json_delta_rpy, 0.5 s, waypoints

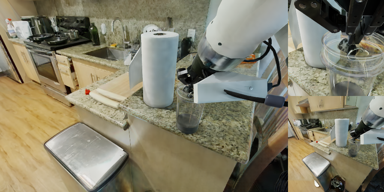R 507 218 159, 53 -37 -77, -57 -82 0, 8. Camera 259 585 378, 69 -50 -52, -60 -80 -2

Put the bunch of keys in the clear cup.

{"arm": {"position": {"x": 2.9, "y": 0.8, "z": -10.3}, "rotation": {"roll": 0.2, "pitch": 0.1, "yaw": -0.2}, "grip": 0.00}}
